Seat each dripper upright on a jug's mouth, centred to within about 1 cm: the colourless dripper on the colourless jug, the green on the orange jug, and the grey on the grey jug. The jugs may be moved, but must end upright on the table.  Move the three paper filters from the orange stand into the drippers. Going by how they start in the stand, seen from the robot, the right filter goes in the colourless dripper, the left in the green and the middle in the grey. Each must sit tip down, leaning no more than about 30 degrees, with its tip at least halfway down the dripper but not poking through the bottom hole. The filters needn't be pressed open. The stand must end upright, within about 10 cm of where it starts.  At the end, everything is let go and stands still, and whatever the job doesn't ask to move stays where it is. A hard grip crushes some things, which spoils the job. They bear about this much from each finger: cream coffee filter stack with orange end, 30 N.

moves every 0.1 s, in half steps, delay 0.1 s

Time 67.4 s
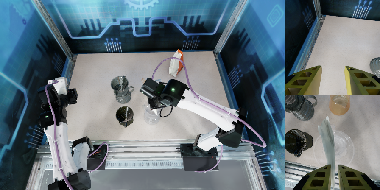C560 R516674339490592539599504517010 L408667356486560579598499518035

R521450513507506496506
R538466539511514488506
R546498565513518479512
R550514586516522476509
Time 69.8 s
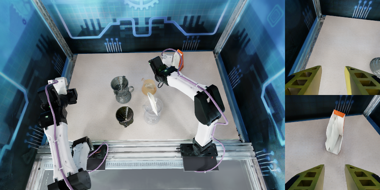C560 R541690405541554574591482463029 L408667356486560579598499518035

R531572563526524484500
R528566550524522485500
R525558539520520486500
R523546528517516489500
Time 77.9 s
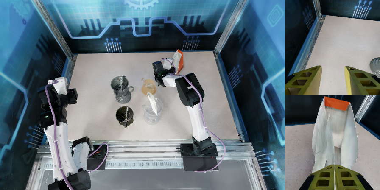C560 R553717428562533571578472444000 L408667356486560579598499518035

R499454486504504499500
R499454486504504499500
R497458487506504501500
R500470490506504501500
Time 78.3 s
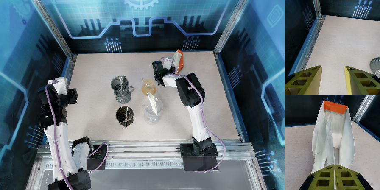C560 R553714427563533571578473444000 L408667356486560579598499518035

R502490493
R503506495
R503512497
R502510499
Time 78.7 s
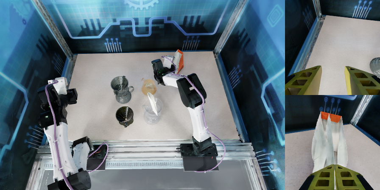C560 R553710426563531571577474442000 L408667356486560579598499518035

R502510499
R502510499
R502508499
R501506502
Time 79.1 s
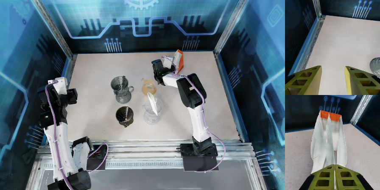C560 R553710426564531571577474442000 L408667356486560579598499518035

R500504503
R500504503
R500504503
R500504503
R500504503
R500504503
R500504503
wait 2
R492480496
R485456492
R476416484
R464374478
R454340466504494505500
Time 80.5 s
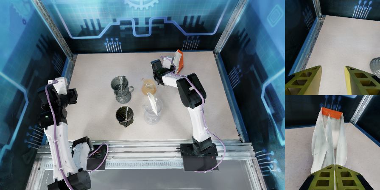C560 R551709425564533570577470444000 L408667356486560579598499518035

R467364470507496505500
R468374459504494505500
R465408451495490504500
R453424440491482505500
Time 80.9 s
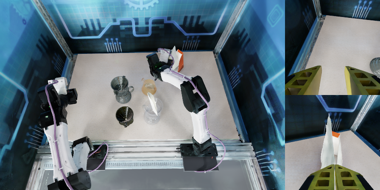C560 R544691421560533573580474446000 L408667356486560579598499518035

R445426437491478508500
R441428435492472512500
R440440433489468515500
R443454438489468515500
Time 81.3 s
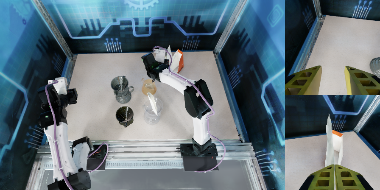C560 R535682414551536578586473456000 L408667356486560579598499518035

R442464433485468513500
R438470432483466511500
R442474433483468511500
R440468430485466513500
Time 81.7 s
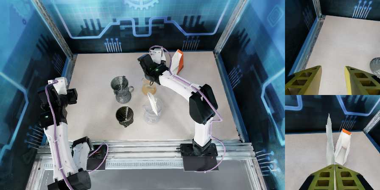C560 R526677406537543583593476471000 L408667356486560579598499518035

R441464429483466514500
R444464432486468514500
R441462429486466514500
R437454430486466517500
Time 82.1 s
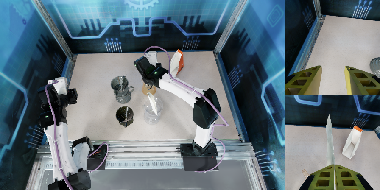C560 R517674397522550584597478487000 L408667356486560579598499518035

R442450433487468516500
R440442433488466517500
R439442429487466519500
R441442432488466517500
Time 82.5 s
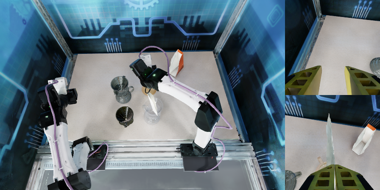C560 R507671389507556583598482503000 L408667356486560579598499518035

R444444432488466517500
R451448437490470516500
R457450442490472513500
R464450447490476513500
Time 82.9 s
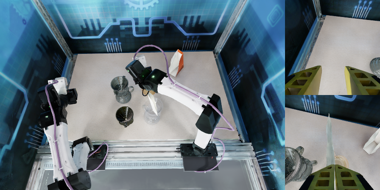C560 R498667382493560579598488518000 L408667356486560579598499518035

R474454456492480512500
R479460463493482511500
R482466466495484509500
R482466466496484508500
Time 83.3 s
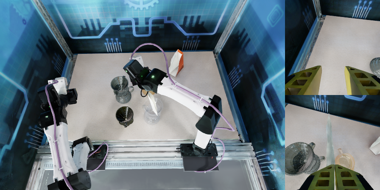C560 R494665378486563576596491525000 L408667356486560579598499518035

R482462466498486510500
R483460470498486510500
R484460472498486510500
R485462473498486510500
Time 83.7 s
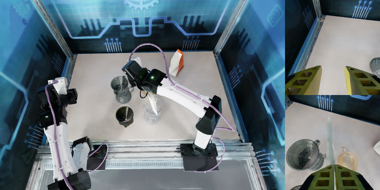C560 R492664375482564575595493529000 L408667356486560579598499518035

R490468475499488508500
R492470478498490507500
R495470481498490507500
R496468483499492506500
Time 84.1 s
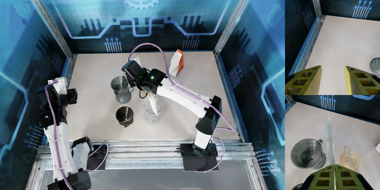C560 R491663374480564574595494531000 L408667356486560579598499518035

R496470483501492507500
R497472484501492507500
R497474484499492506500
R501476489501494504500
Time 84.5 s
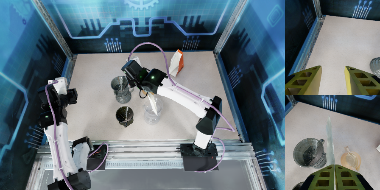C560 R490662373478565573594495533000 L408667356486560579598499518035

R502482493
R500492497
hold
R498504501
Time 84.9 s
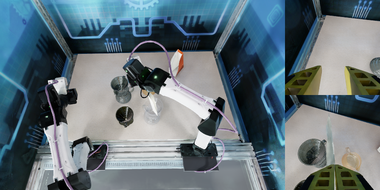C560 R490659372475564573594497535000 L408667356486560579598499518035

R498504501
R498504501
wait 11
R475504495497492503500
R451506488494484505500
R425514484488476507500
R408530483484468506500
R422538487484472503500
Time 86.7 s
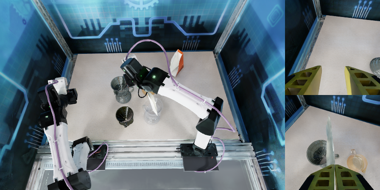C560 R484657370468564570591501541000 L408667356486560579598499518035

R434552502478478495500
R444554517475484492500
R458550522478490489500
R477562519477492485500
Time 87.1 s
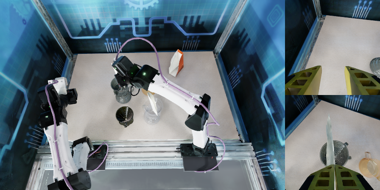C560 R472661371460568561587506550000 L408667356486560579598499518035

R494564521476496484500
R496556524477498485500
R498556523480498485500
R503554513483498486500
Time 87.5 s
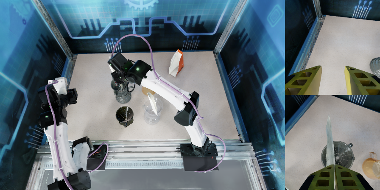C560 R468665375462574555586507551000 L408667356486560579598499518035

R507554505485498489500
R508550504488498489500
R505548506491500492500
R505554509491500492500
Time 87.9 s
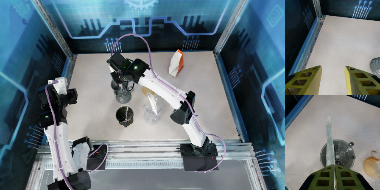C560 R468668375463577553586506551000 L408667356486560579598499518035

R505558509491500492500
R502544512493500495500
R500528513
R497518513
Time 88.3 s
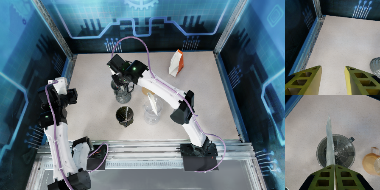C560 R469673375467580550586504551000 L408667356486560579598499518035

R497518513
R497518513
R497518513
R499516511
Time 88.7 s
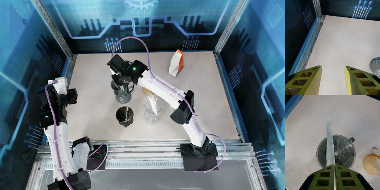C560 R469673375466580550586504551000 L408667356486560579598499518035

R499512508
R497508503
R497506500
R497506500
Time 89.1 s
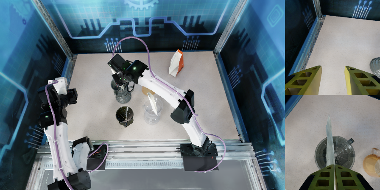C560 R469674376466580550586505551000 L408667356486560579598499518035

R499506498
hold
hold
R499502498499500498514
